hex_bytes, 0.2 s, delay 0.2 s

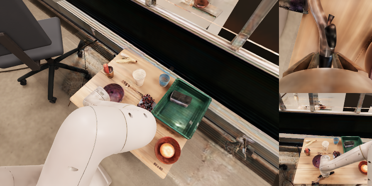R -202 861 263, 0 100 0, 26 0 97, 37. Camera 876, 0 89 45, 100 0 0

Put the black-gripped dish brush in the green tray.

7F47F774A800800800FFF
